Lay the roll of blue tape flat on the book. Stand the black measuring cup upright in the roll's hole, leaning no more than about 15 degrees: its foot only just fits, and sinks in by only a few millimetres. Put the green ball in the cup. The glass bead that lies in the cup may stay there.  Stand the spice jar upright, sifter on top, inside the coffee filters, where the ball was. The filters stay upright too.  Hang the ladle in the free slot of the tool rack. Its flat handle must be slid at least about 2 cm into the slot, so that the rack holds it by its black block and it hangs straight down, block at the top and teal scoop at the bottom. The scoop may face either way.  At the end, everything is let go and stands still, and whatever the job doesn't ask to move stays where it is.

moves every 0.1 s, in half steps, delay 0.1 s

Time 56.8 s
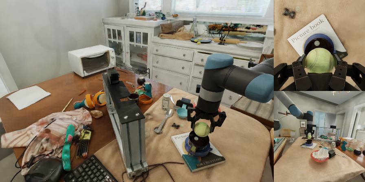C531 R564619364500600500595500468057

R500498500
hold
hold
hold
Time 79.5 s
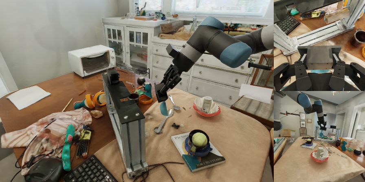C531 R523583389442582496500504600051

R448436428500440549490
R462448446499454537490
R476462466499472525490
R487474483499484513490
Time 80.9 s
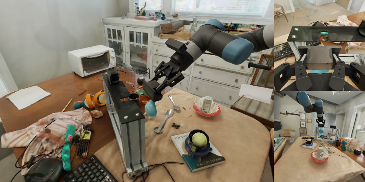C531 R515573378428564474466500594051

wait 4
R489500498
R478500498
R447500495
R419504495499502502490
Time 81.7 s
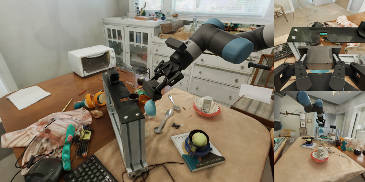C531 R514573378428564474466500594051

R400506490
R389506486
R394508482
R400508479
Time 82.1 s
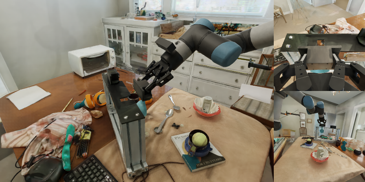C531 R503572377427564475467499594051

R415508478
R426508478
R438510478
R446510481
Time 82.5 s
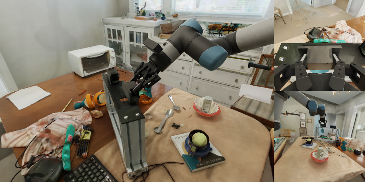C531 R493572375427564475467499594051

R452510482
R456510484
R463512487
R470514488
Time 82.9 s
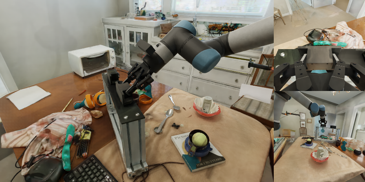C531 R487573373427564475467500594051

R479516492
R487516494
R492514498
R495512497
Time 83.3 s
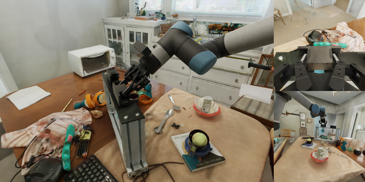C531 R484574372427564475467499594051

R497510498
R497508498
R497508498
R497508498
R498506499
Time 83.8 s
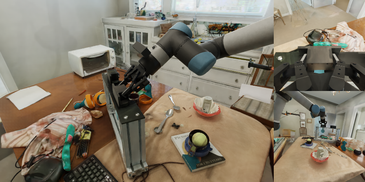C531 R484574372427564475467500594051

hold
hold
hold
hold
R500500500500500500525
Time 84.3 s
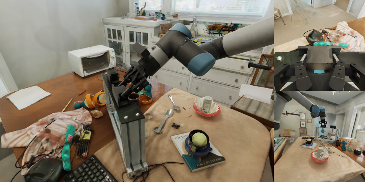C531 R484575372427564475467500594051

R502498501500500500525
R506492501500500500525
R512488503500500500525
R527472510500500500525
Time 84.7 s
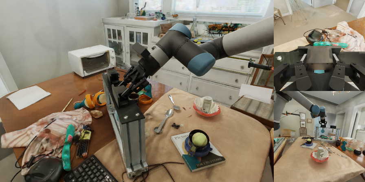C531 R484575372427564475467500594057

R541456513500500500512
R558434519
R572418523
R575416523
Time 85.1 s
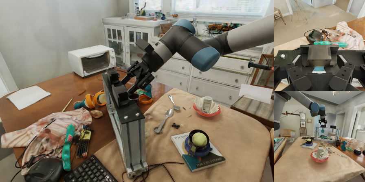C531 R488571373427564475467500594076

R575416523
R561432519
R550444514
R533462508
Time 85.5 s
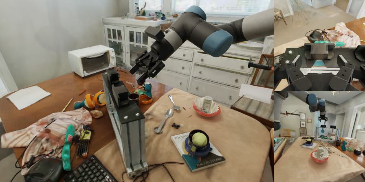C531 R496562376427564474467500594076

R520474505
R512482503
R506488501
R504490500
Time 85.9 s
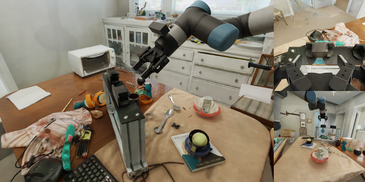C531 R499559377428564474467501594076

R502492501
R502494501
hold
hold
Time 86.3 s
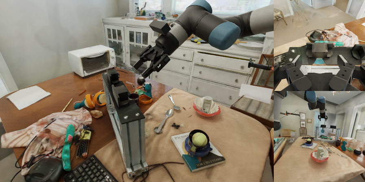C531 R499558377427564475467500594076

hold
hold
hold
hold
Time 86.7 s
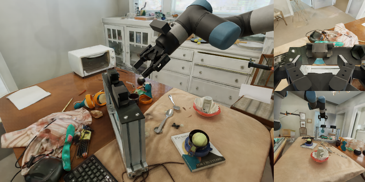C531 R500558377427564475467500594076

hold
hold
hold
hold
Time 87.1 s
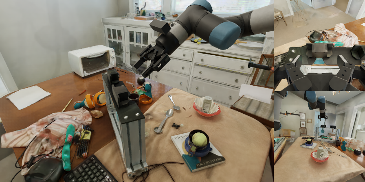C531 R499558377427564475467500594076

hold
hold
hold
hold
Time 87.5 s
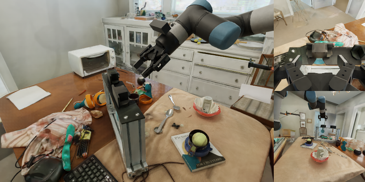C531 R499558377427564475467500594076

done
